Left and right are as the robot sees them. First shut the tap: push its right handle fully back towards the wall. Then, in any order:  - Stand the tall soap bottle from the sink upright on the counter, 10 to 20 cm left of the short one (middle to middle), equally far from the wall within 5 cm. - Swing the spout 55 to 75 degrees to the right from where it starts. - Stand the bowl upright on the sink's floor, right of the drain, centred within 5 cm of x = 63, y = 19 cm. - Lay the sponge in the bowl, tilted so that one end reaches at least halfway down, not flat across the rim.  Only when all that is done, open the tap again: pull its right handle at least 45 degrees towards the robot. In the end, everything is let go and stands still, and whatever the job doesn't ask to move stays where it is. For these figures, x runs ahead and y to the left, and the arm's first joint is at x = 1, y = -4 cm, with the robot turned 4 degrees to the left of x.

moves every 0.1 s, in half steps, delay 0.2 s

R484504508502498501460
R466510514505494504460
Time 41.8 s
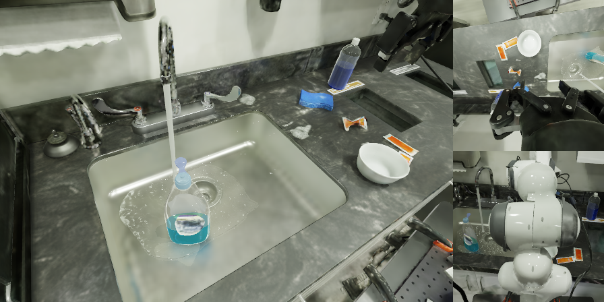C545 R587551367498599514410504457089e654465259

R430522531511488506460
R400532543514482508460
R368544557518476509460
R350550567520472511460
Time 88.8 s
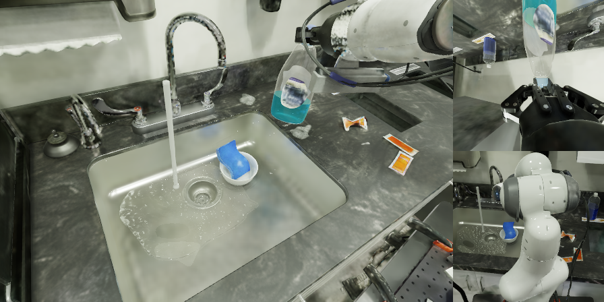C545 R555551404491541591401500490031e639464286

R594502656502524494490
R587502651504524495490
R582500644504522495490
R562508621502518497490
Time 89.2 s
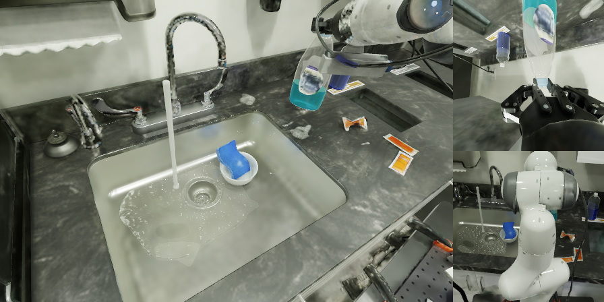C545 R570552423503541591400502502031e634466291

R547514598501514498490
R523520564500510500490
R508522542502506501490
R497520523
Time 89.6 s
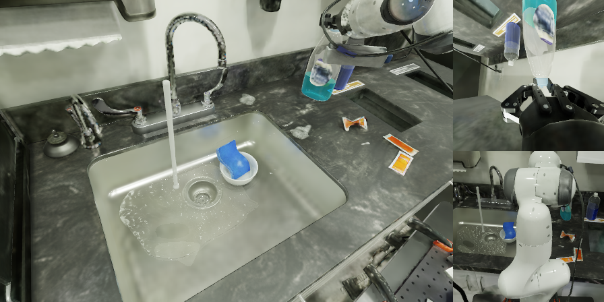C545 R582555440512540591401504512031e627469299

R495516516
R497504513
R498504509
R499504507
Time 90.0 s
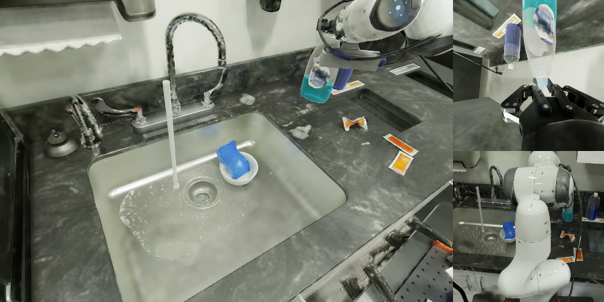C545 R582558442513540591401504513031e625470302

R501504506
R501504506
R501504506
R501504506
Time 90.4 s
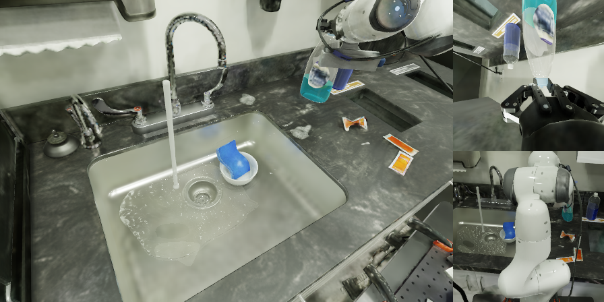C545 R582558442513540591401504513031e624471302

R501504506
R500504503
hold
hold
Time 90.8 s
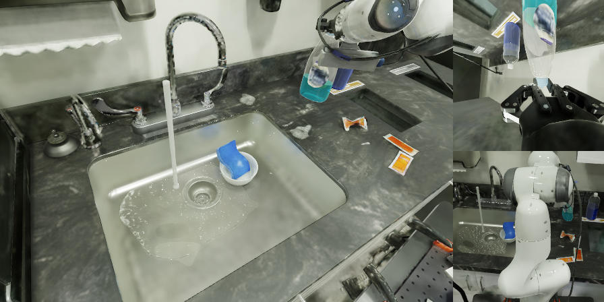C545 R582558443513539591401503513031e624471303

R500504497
R500504497
R500504497
R500504497
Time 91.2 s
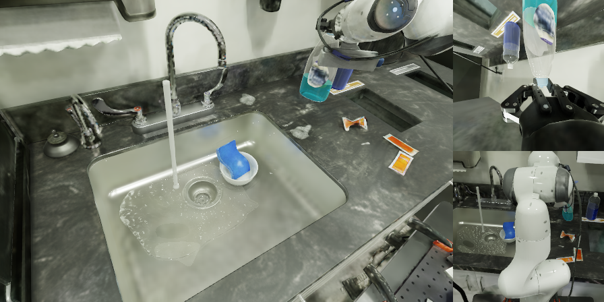C545 R582558443513539591401503513031e623471303

R500504497
R500504497
R500504497
R500504497
R500504497
hold
R500502497498500499540
R500502497498500499540
R500502497498500499540
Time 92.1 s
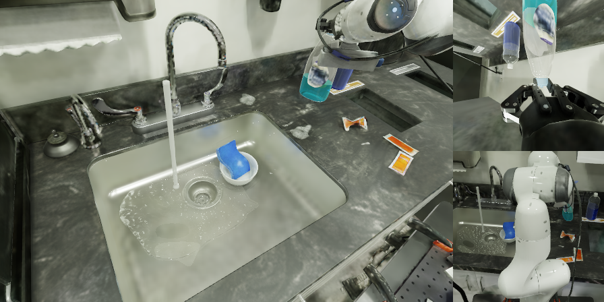C545 R582558443513539591401503513031e623471303

R501496498500500500540
R499486482502502501540
R496478463502502501532
R487476423499500502523
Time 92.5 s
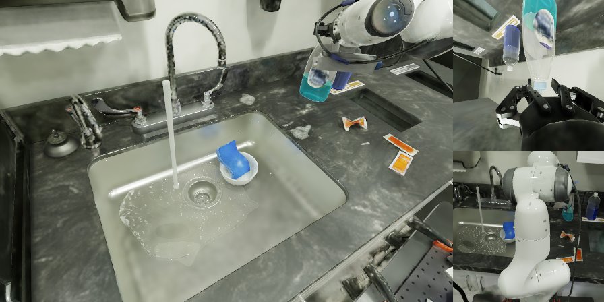C545 R582560443513540591401505513066e623471303

R484474388496500502514
R462482365477498500505
R442488354461492497500
R425496366448484492500
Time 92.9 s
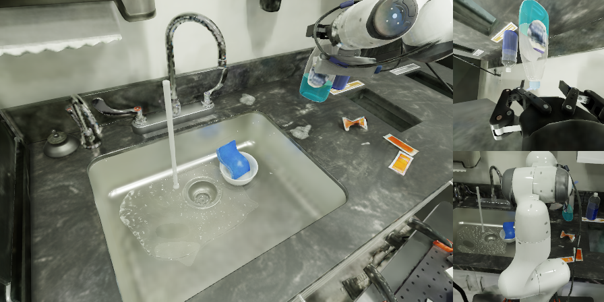C545 R577561435511542590401503511089e625470300

R412504382440476488500
R406512410444464484500
R401518432451452482500
R400522459463442479500
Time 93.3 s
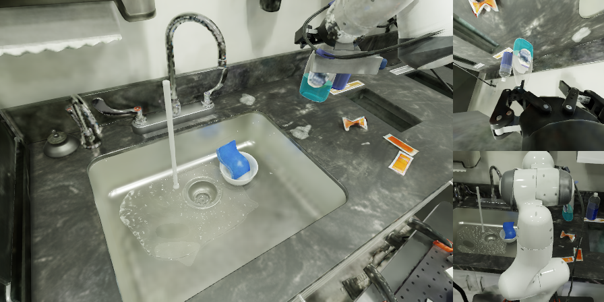C545 R564562416506564576400507503089e630467294

R400522482472436478500
R402524501480430477500
R402526514486428476500
R405524524493428477500
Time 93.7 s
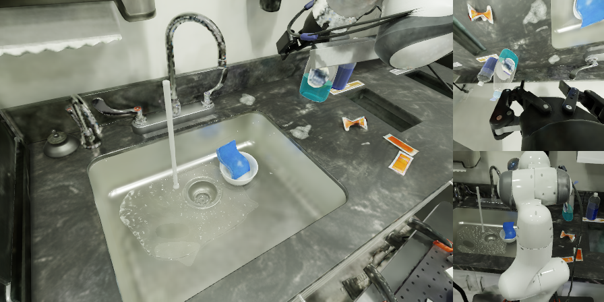C545 R549566408493579561405513473089e627467294

R408524529495426478500
R411522529496428479500
R414520529495430481500
R422514528497438485500
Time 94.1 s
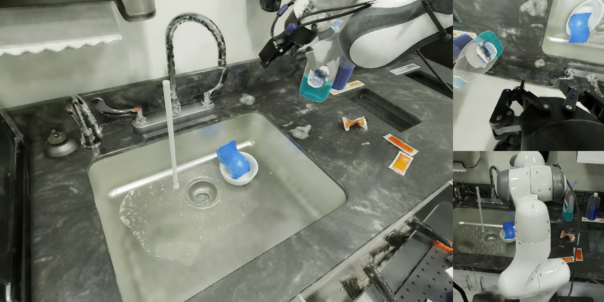C545 R535571408482584551422520440089e620471299

R430510524497446488500
R447506522497458490500
R459502516497468490500
R476498511498480493500
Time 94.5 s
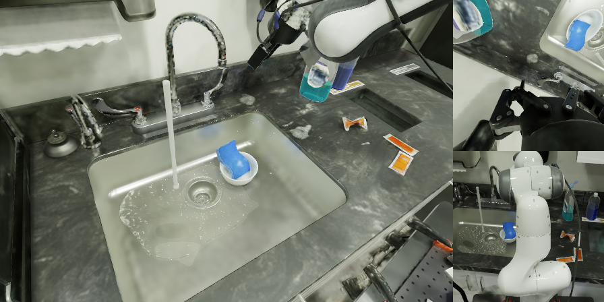C545 R525575410474586544445523420089e615475305

R484492508497488495500
R490490503495492496500
R493490502495494496500
R496490502497496498500
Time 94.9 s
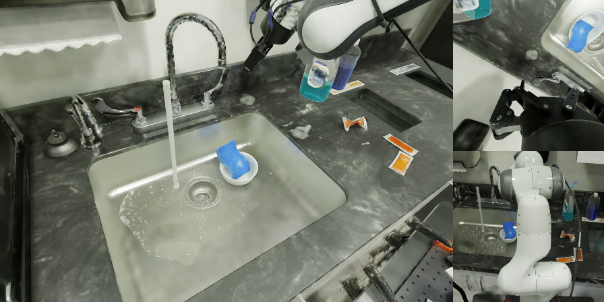C545 R521576412472587541453525416089e614477308

R496490502497496498500
R497492500
R499494502
hold
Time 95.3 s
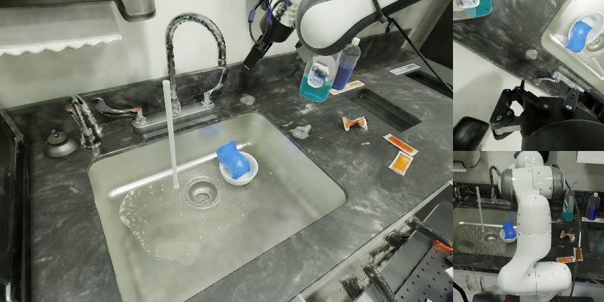C545 R521575412472587540454525415089e614477309

hold
hold
hold
hold
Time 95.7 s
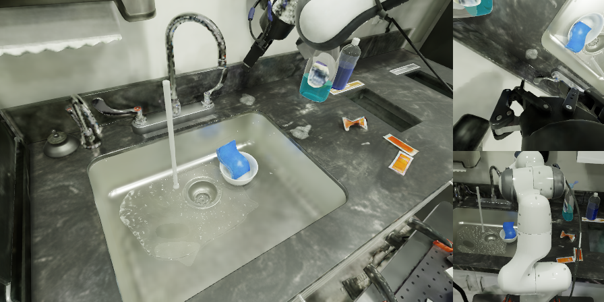C545 R521574412472588539455524414089e614477309

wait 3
R487502510500502500460
R474504520500502500460
R445508541500504500460
R420512559500508500460
R398516575500510500460
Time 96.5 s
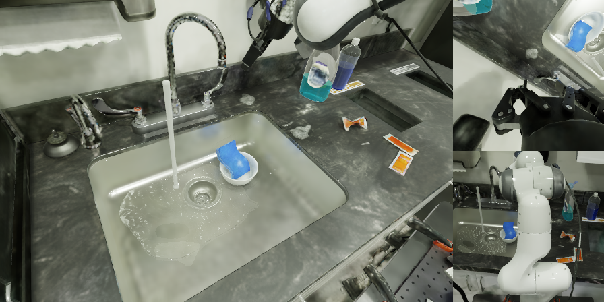C545 R519574414473588539455524414067e612480311

R386520583502512501460
R395532580502512501460
R410542572502512501462
R439550554503510500471
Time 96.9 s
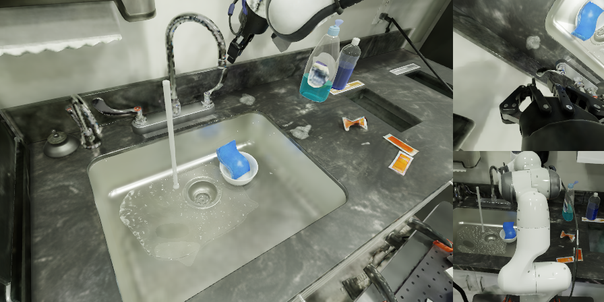C545 R508576422473588539453523415034e605487317

R461552536503510500481
R480544522504508501491
R487532513504508501500
R491512511506506499500
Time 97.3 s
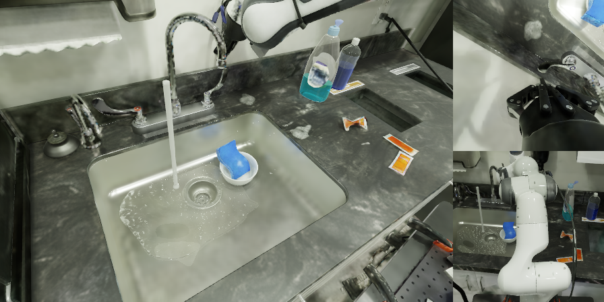C545 R500585428474589538451522416000e598498323

R490498510507506501500
R503494502507506501500
R518496494504506501500
R530504485501504498500
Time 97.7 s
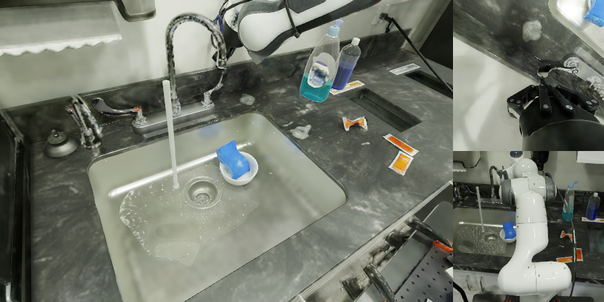C545 R499588428475589538451522416000e597500324

R541514477498502496500
R552522470492500494500
R561528462487496490500
R575536444480492484500
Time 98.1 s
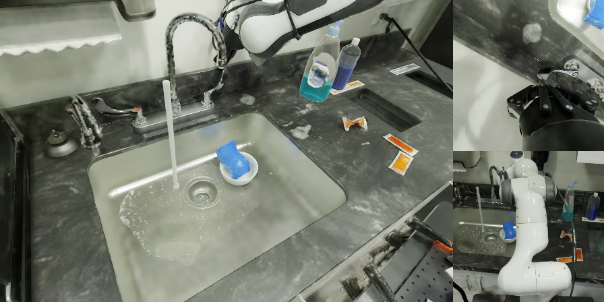C545 R501589428475589538451522416000e598500324

R586540430472490478500
R582532409469492475500
R572522393470494476500
R553512381475496480500
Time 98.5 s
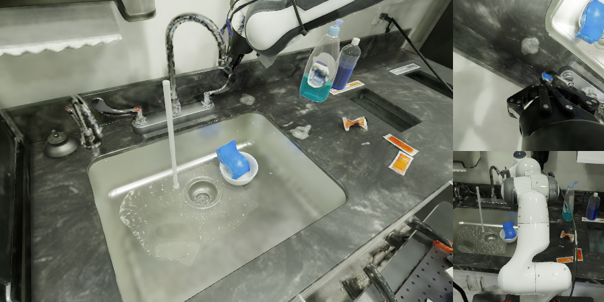C545 R507594424480593529454517413000e600498324

R541510374478498483500
R534474392486498489500
R531442412495500493500
R540402437507502501500
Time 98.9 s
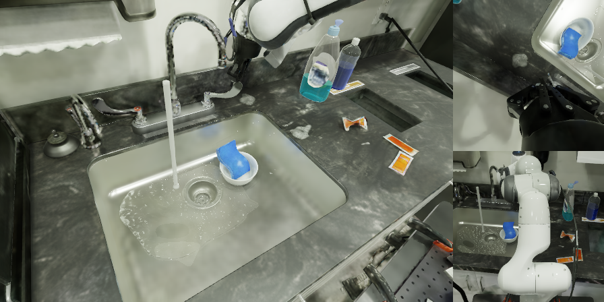C545 R511595412486597518458510410000e603493322

R548376452515502507500
R567374461523504513500
R580382469532504520500
R584412477531504519500
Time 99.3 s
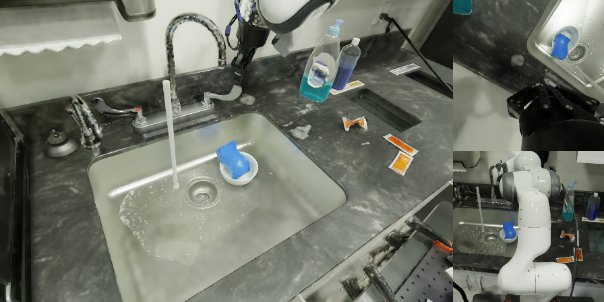C545 R513580406483596521459512410000e608484315

R583440479526504515500
R566468478517504508500
R548486482512502504500
R532496485509502502500
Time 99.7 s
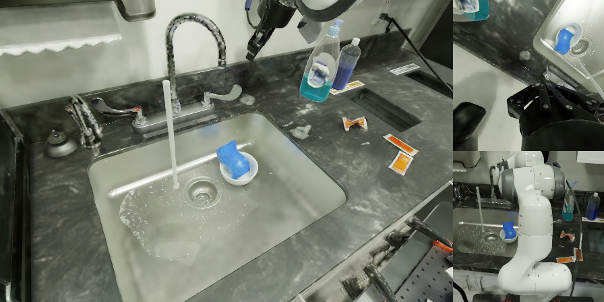C545 R521568405475591532456519412000e617475306

R525500491507502501500
R522500495507502498500
R521496496507502498500
R517496495
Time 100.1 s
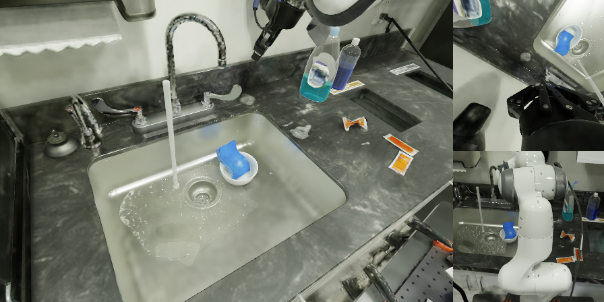C545 R523568404474591533456519412000e619473304

R511494493
R505496494
R499498494
R497500498
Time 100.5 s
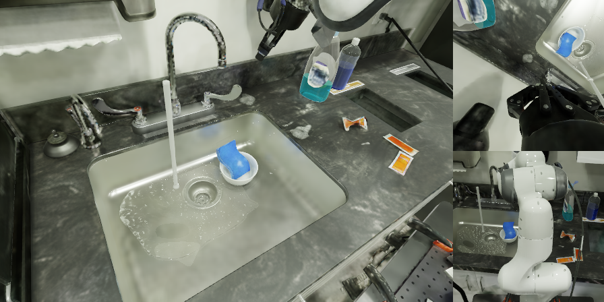C545 R525567404475590535456522413000e620472303

R496502499
R496504502
R498502503
R498502503
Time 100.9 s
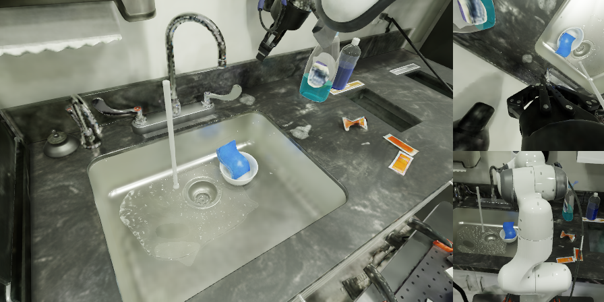C545 R525567403475590536455522413000e620472302

R498502503
R498502503
R498502503
R498502503
R498502503
R498502503
R498502503
R498502503
R498500503
R496500505
R496498505
R496498505
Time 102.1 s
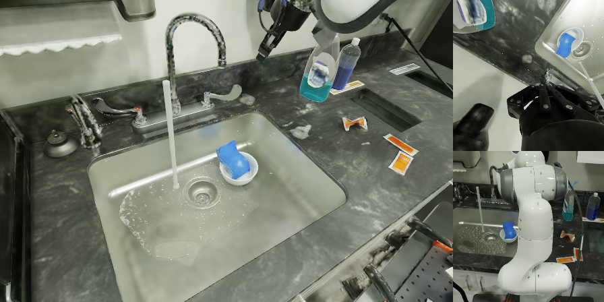C545 R525568403475590536455522413000e620472302

R512492494499502502540
R528488484499504502540
R556478468498506503540
R583468451496508505540
R599462436495510506540
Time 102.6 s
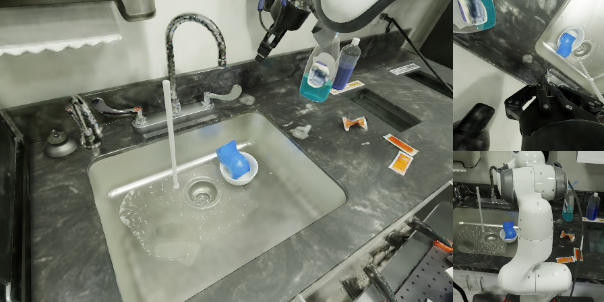C545 R526567404475590536455522414021e622471300

R607460426495512506540
R594466429496508505540
R581476436496506505540
R558488449496504505532
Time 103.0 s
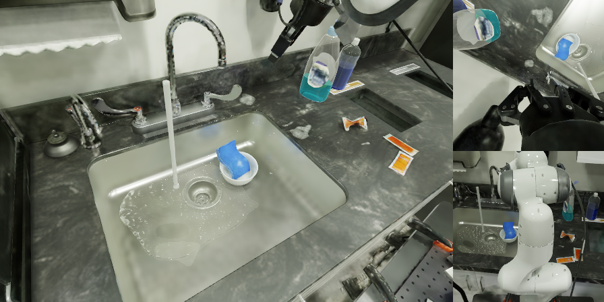C545 R537562399476590536450521416057e628467294

R540496463498502503523
R527502473498500503514
R520504478496500502505
R518504481
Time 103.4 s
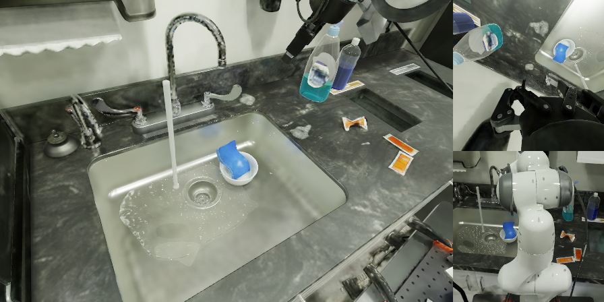C545 R542560394475590537448520417089e633465288

R516502482
R515500484
R511498489
R506496492
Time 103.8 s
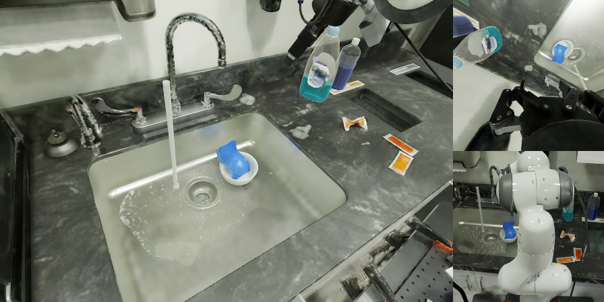C545 R543560393475590535447518417089e633465287

R501498496
hold
R496502499
R496502502
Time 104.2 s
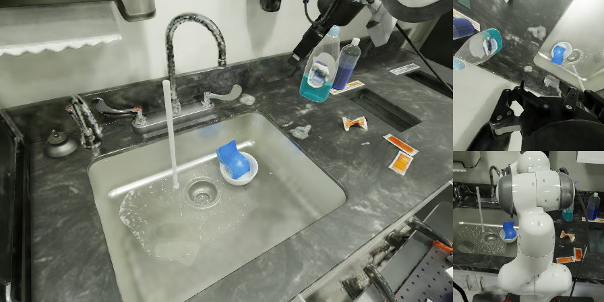C545 R545560392475590535448518416089e635465286

R498502503
R498502503
R498502503
R498502503
R498502503
R498502503
R498502503
R498502503
R498502503
R498500503
R498498503
